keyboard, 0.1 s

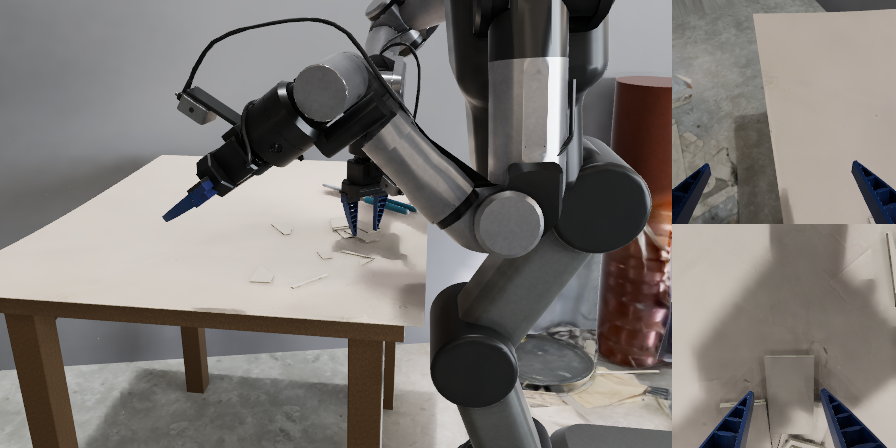R 58 461 1187, -2 100 -1, -81 -2 -59, 49. L -204 287 834, -76 61 24, 29 -2 96, 101. Camera 483, 0 36 93, 100 0 0

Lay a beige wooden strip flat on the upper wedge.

R> f1 x1
